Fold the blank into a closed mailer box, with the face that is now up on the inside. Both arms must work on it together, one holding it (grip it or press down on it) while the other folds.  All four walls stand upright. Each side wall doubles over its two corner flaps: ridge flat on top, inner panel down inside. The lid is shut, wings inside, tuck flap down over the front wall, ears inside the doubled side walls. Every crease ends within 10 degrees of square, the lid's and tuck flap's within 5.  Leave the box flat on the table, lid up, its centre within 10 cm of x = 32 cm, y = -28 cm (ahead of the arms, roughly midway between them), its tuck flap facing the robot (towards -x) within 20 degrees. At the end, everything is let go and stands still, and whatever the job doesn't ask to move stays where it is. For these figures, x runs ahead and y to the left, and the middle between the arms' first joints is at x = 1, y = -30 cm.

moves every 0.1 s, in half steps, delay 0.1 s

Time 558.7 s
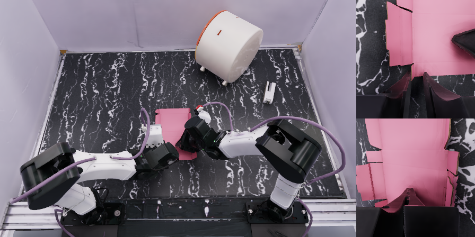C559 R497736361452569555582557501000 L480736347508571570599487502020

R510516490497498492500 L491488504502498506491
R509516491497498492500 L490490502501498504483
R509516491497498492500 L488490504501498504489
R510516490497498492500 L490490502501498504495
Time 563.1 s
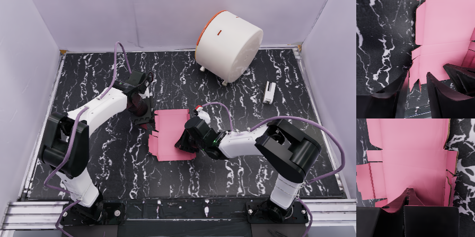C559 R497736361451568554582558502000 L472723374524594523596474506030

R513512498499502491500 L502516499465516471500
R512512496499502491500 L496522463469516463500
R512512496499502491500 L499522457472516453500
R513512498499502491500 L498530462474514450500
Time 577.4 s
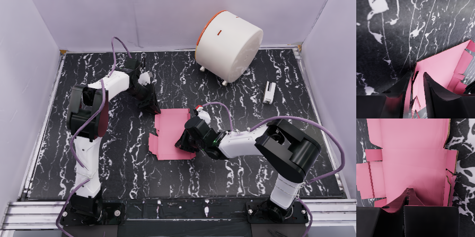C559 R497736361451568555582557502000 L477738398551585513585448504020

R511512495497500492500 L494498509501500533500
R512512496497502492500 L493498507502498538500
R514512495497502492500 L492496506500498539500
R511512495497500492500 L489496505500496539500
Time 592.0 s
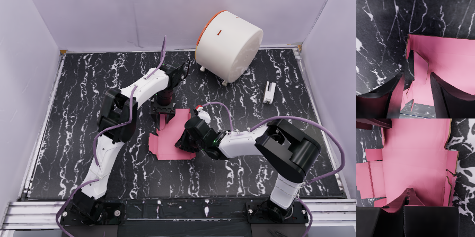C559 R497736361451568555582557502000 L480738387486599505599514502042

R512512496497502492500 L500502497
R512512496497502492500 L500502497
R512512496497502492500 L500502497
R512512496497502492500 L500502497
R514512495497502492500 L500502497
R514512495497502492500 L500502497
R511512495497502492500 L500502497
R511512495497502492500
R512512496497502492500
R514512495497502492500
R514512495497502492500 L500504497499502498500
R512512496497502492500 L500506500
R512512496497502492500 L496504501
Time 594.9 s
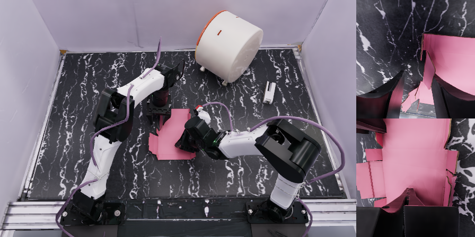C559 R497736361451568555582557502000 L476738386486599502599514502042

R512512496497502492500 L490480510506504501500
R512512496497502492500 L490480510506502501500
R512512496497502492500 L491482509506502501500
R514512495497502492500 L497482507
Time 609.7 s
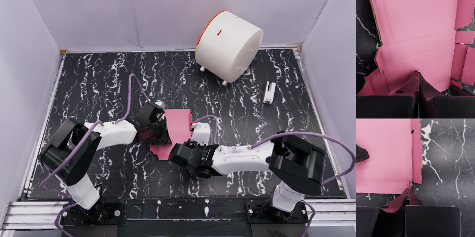C559 R510734348493572569600510499001 L490738364546580538588452494000

R495506496454498498500 L484514491497498509500
R495508496453498496500 L483514493497498509500
R494512495452496497500 L483516493495498511500
R493514493450496498500 L483518493495498511500
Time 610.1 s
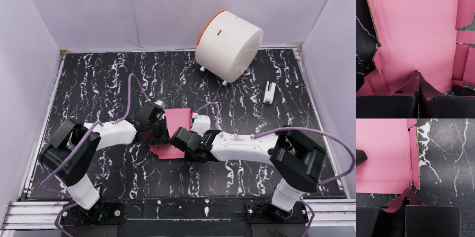C559 R511732349494584554599510496001 L491737364547580538588452494000

R493512493450496498500 L481518491495498511500
R491512491450496498500 L481518491495498511500
R491514491450496498500 L481518491495498511500
R491512491448496499500 L481518491495498511500
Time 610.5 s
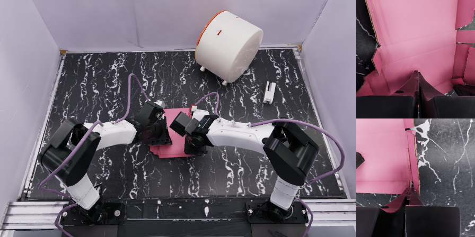C559 R511732351495593536600508494001 L491737364547580538587452494000

R490512490448498499500 L481518491495498511500
R490512490448498502500 L481518491495498511500
R491512487448498502500 L482518488495498511500
R489512488446498503500 L482518488495498511500
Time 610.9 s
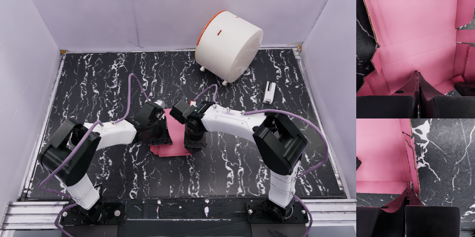C559 R511732352496599516600505493001 L491737364547579539587452494000

R491512491458498503500 L480520489494498512500
R491512494469500505500 L480520489494498512500
R491510491481500504500 L481520487494500512500
R490510490483500504500 L482520485494500512500
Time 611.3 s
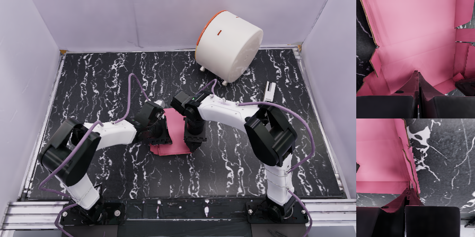C559 R511733354496600503600504493001 L491737365546579539587452494000

R491510487485500503500 L482520485494500512500
R490512485485500503500 L481520487492500510500
R490512485485502503500 L481520487492500510500
R491510487485502503500 L481520484494500512500
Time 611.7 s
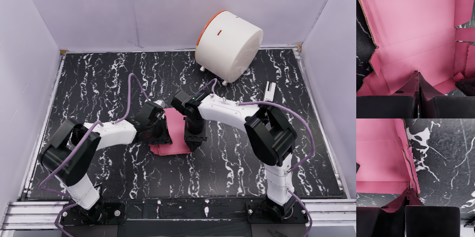C559 R511732354496600502600504493001 L491737365546579540587452494000

R491510487485502503500 L483520483494500512500
R492508489490502502500 L484518484492500510500
R493504490494502502500 L484518487492500510500
R498500494 L484516487494500509500
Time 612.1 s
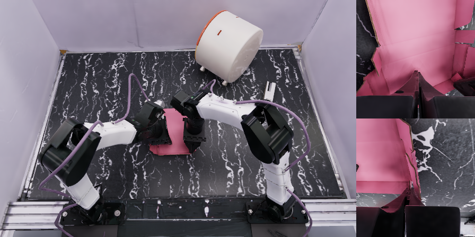C559 R510734353495600497600505493001 L490737364546580539588453494000

R499498496 L485516489494500509500
L486514490496500508500
R499498496 L486514490496500508500
L486514490496500508500
R500500497497502500516 L485516489494500509500
R500500497498502501516 L485516489494500509500
R502500499500500500514 L485514489494500509500
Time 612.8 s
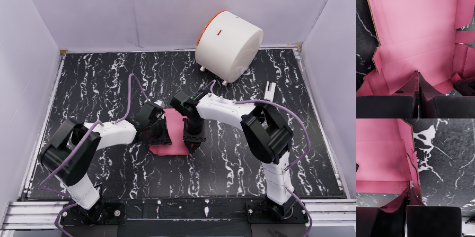C559 R509734353493600496599507492008 L490738364545580539588453494000

R512504499501498494500 L488512489496500508500
R520506498502498489500 L489512491496500508500
R520506498500498490500 L489512491496500508500
R519506496500498490500 L489512491496500508500
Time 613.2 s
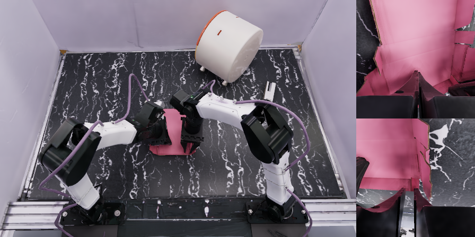C559 R507733353489599496599510491015 L490738364545580539588453494000

R520482498500498490500 L489512491496500508500
R518458497500498493500 L489512491496500508500
R514440500 L487512492496500508500
R509428503 L487512492496500508500
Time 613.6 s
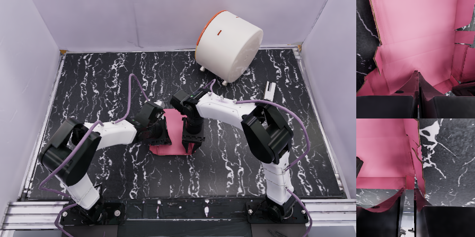C559 R509732353493600495599507491015 L490738364545580539588453494000

R507440531504492502518 L489512491496500508500
R508458560508486504518 L489512491496500508500
R509476586510482508513 L489512491496500508500
R512498570505482504500 L487512492496500508500
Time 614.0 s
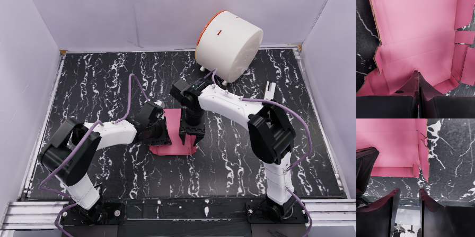C559 R508722358489599499599511493033 L490738364545580539588453494000

R515518567499486498513 L489512491496500508500
R513522567495488496513 L489512491496500508500
R508518570496490498509 L489512491496500508500
R510524556496492498500 L489512491496500508500
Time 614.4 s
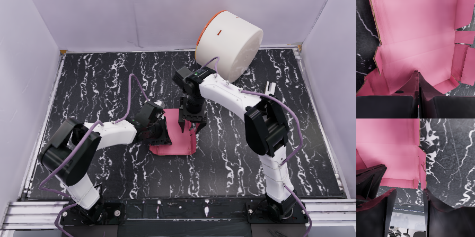C559 R508722370488599501599512497045 L490738364545580539588453494000

R513532530495492496500 L489512491496500508500
R509528509493492497500 L489512491496500508500
R504522502496494498500 L489512491496500508500
R501530502 L487512492496500508500
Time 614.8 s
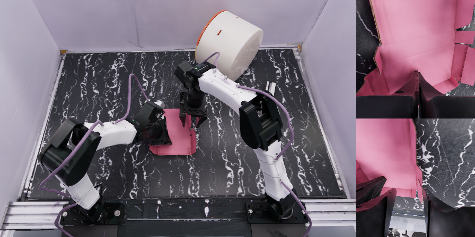C559 R509725376489599500599511499046 L490738364545580539588453494000

R500540503 L487512492496500508500
R500540503 L489512491496500508500
R500552500 L489512491496500508500
R500558497494496499500 L489512491496500508500
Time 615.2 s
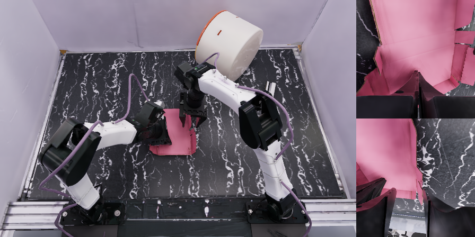C559 R509726376489599501599511499046 L490738364545580539588453494000

R502560496494496499500 L487512492496500508500
R502554496494496499500 L487512492496500508500
R501550494496496498500 L489512491496500508500
R499546496 L489512491496500508500
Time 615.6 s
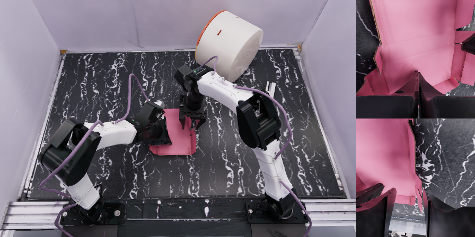C559 R509730376489599501599511499046 L490738364545580539588453494000

R501550494496496498500 L489512491496500508500
R503552493494496499500 L487512492496500508500
R504552495493498497500 L489512491496500508500
R503544493494496499500 L489512491496500508500
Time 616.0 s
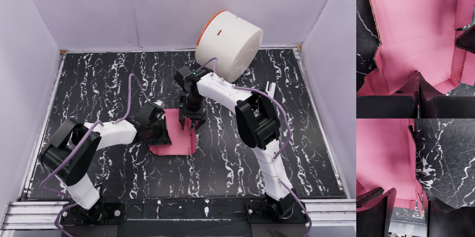C559 R509732377489599501599511499046 L490738364545580539588453494000

R503538493496496498500 L489512491496500508500
R504532492 L487512492496500508500
R503530491 L489512491496500508500
R506528491496496498500 L489512491496500508500
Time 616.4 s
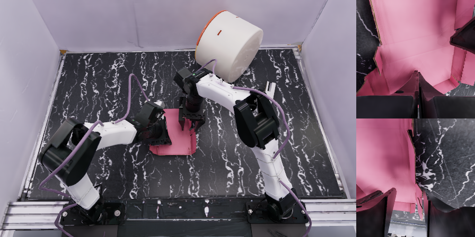C559 R509734377489599501599511499046 L490738364545580539588453494000

R506528491496496498500 L489512491496500508500
R505524494 L487512492496500508500
R502518496 L489512491496500508500
R499510498 L489512491496500508500
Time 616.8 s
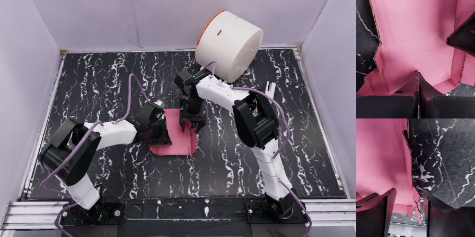C559 R509736376489599500599511500046 L490738364545580539588453494000

L487512492496500508500
L487512492496500508500
L489512491496500508500
L489512491496500508500
R503496500498500501487 L489512491496500508500
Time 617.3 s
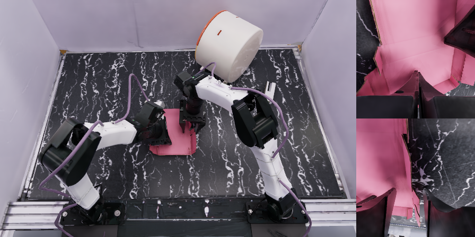C559 R509737376490599499599510500046 L490738364545580539588453494000

R506494501498498501487 L489512491496500508500
R506492501498498501480 L489512491496500508500
R503490500500498500489 L489512491496500508500
R501490502500500500480 L489512491496500508500
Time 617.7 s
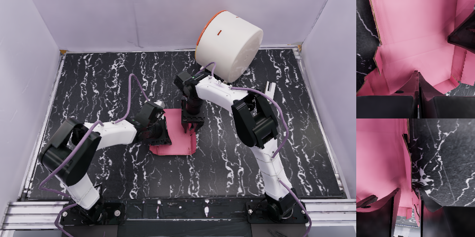C559 R509737376490599499599510502027 L490738364545580539588453494000

R501490502500502500487 L489512491496500508500
R501490502500502500491 L489512491496500508500
R501490502 L489512491496500508500
R501490502 L489512491496500508500
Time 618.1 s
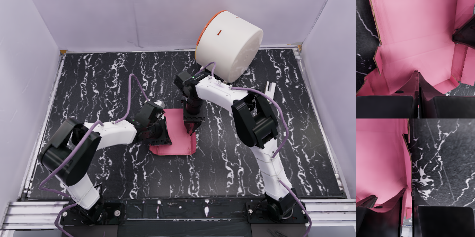C559 R509737376490599499599510502011 L490738364545580539588453494000

R501490502 L487512492496500508500
R501490502500502500489 L487512492496500508500
R501490504501502502489 L489512491496500508500
R499490506501502502495 L489512491496500508500
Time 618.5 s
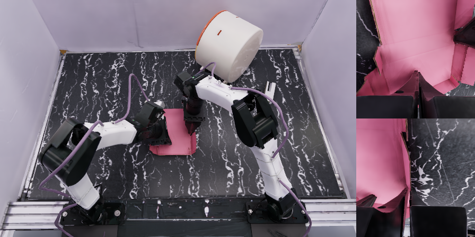C559 R510737376490599499599510502003 L490738364545580539588453494000

R499490506 L487512492496500508500
R499490506 L487512492496500508500
R499490506 L487512492496500508500
R499490506 L487512492496500508500
R499492506 L489512491496500508500
R499492506 L489512491496500508500
R499492506 L487512492496500508500
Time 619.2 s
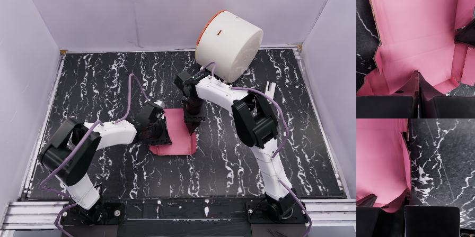C559 R510737376490599498599510502001 L490738364545580539588453494000

R498494504 L487512492496500508500
R498496504 L486514490496500508500
R498498504 L486514490496500508500
R498498504 L486514490496500508500
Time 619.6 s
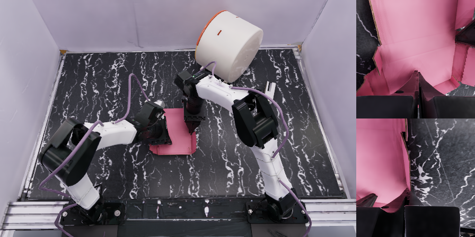C559 R510736376490599498599510501001 L490738364546580539588453494000

R497498502 L488514489496500508500
R497498502 L488514489496500508500
R497498502 L486514490496500508500
R497498502 L486514490496500508500
L486514490496500508500
L486514490496500508500
L486514490496500508500
L488514489496500508500
L488514489496500508500
L486514490496500508500
L486514490496500508500
L485514489496500508500
R498498501501500502517 L486514490496500508500
R498498501501500502517 L486514490496500508500
R500498500500500500515 L488514489496500508500
R502502496 L488512489496500508500
R504504495 L488512489496500508500
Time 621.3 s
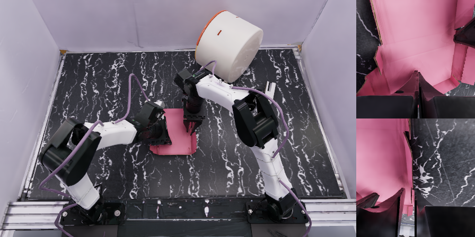C559 R509736377489599499599511501016 L490738364545580539588453494000

R504504495 L489512491496500508500
R504504495 L488512489496500508500
R504500495499498498511 L488512489496500508500
R504496495499498498511 L488512489496500508500
R509478491499498498508 L488512489496500508500
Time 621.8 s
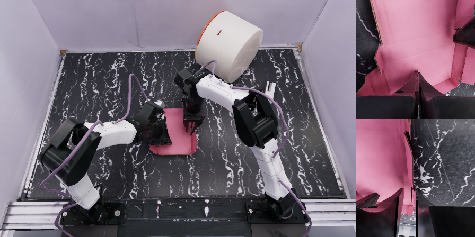C559 R509736377489599499599511501023 L490738364545580539588453494000

R512460489 L489512491496500508500
R515444487 L489512491496500508500
R516436489 L489512491496500508500
R512454521509498496500 L488512489496500508500
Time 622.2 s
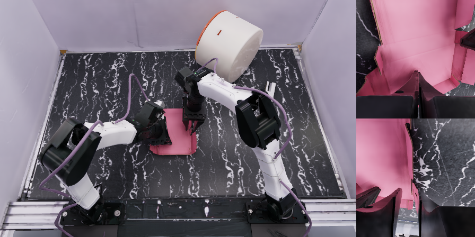C559 R510731376489599500599511501027 L490738364545580539588453494000

R511478551516498491500 L489512491496500508500
R510498566519500489500 L488512489496500508500
R511512582526500484505 L489512491496500508500
R512530587527498479505 L487512492496500508500
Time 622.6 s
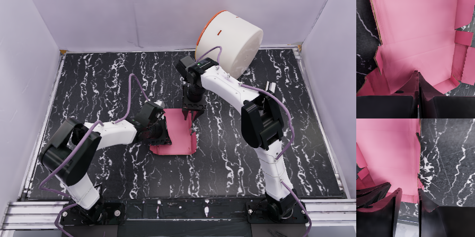C559 R509721384486598511599514500027 L490738364545580539588453494000

R514544573520498476500 L488512489496500508500
R510540581524498476500 L489512491496500508500
R507534588528498478500 L489512491496500508500
R507530580528498481500 L486512490496500508500
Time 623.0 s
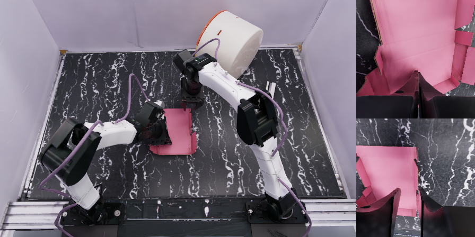C559 R509722394492597523600508500031 L490738364545580539588453494000

R504532551519498482500 L488512489496500508500
R503536522510496486500 L489512491496500508500
R498552511504496488500 L489512491496500508500
R494568509502496489500 L488512489496500508500
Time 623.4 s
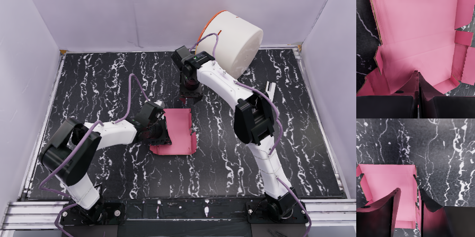C559 R509721401495595532600505500031 L490738364545580539588453494000

R496580508500496490500 L488512489496500508500
R500592503496496488500 L486512490496500508500
R500596497495496486500 L487512492496500508500
R502584496495496486500 L489512491496500508500
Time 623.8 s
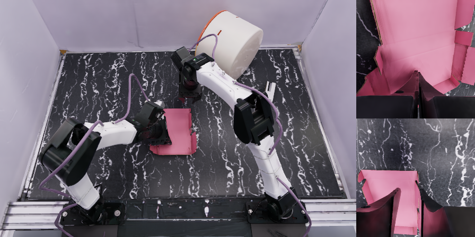C559 R508723403495594535600506500031 L490738364545580539588453494000

R504578492495496486500 L489512491496500508500
R506572488496496488500 L489512491496500508500
R507576485495496489500 L489512491496500508500
R509574481494496487500 L486512490496500508500
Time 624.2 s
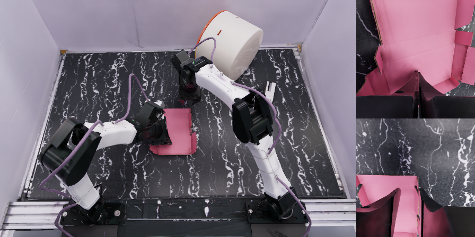C559 R508728403495594535600505500031 L490738364545580539588453494000

R507562485498496490500 L488512489496500508500
R504554488499496491500 L488512489496500508500
R504550488499496491500 L489512491496500508500
R501538492499496491500 L489512491496500508500
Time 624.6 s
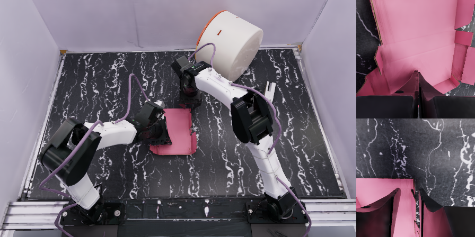C559 R509733402497594533600504500031 L490738364545580539588453494000

R500532493500496493500 L489512491496500508500
R501532492499496491500 L489512491496500508500
R501532492499496491500 L488512489496500508500
R503530491499496491500 L489512491496500508500
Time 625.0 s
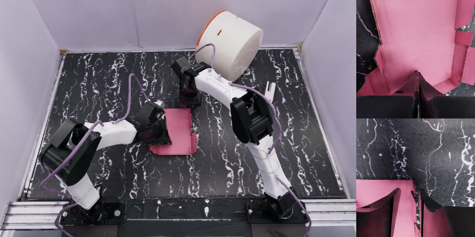C559 R509733402497594534600504500031 L490738364545580539588453494000

R503528491497496492500 L489512491496500508500
R504524492497496492500 L489512491496500508500
R505518497 L488512489496500508500
R504514499 L488512489496500508500
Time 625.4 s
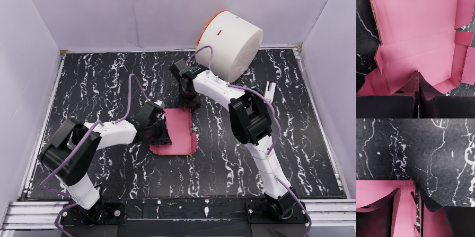C559 R509736401499594534600501501031 L490738364545580539588453494000

R504508499 L489512491496500508500
L489512491496500508500
L488512489496500508500
L488512489496500508500
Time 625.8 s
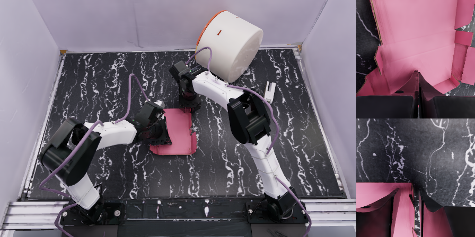C559 R509737401500594533600500502031 L490738364545580539588453494000

R504496499499502498491 L488512489496500508500
R507496500499502496491 L488512489496500508500
R507494500499502496480 L489512491496500508500
R507494500499502496486 L488512489496500508500
R507494500499502496481 L489512491496500508500
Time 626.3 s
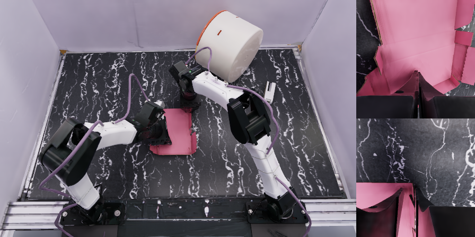C559 R509737401500594533600499502015 L490738364545580539588453494000

R507494500498502497490 L488512489496500508500
R506494498498502497495 L489512491496500508500
R502494499 L489512491496500508500
R500492500 L488512489496500508500
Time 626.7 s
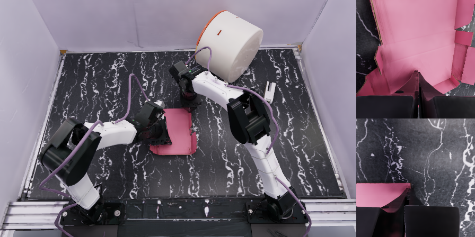C559 R510737401501594533600498502000 L490738364545580539588453494000

R501494502 L489512491496500508500
R500494500 L489512491496500508500
R500494500 L489512491496500508500
R498496501 L489512491496500508500
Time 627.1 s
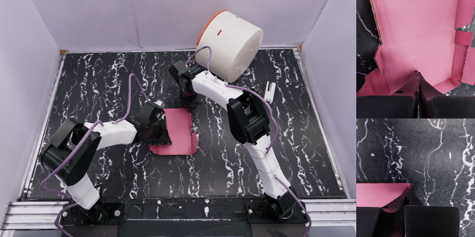C559 R510737401502594533600497502000 L490738364545580539588453494000

R501496502 L489512491496500508500
L489512491496500508500
L488512489496500508500
L488512489496500508500
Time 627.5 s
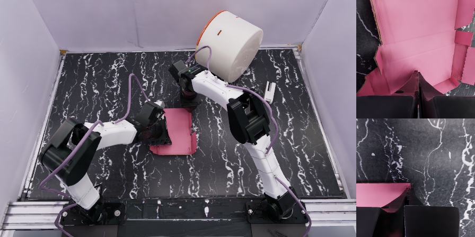C559 R510737401502594533600497502000 L490738364545580539588453494000

L488512489496500508500
R498498501501502502526 L489512491496500508500
R497500500501502502526 L488512489496500508500
R498500501501502502522 L489512491496500508500
L488512489496500508500
L489512491496500508500
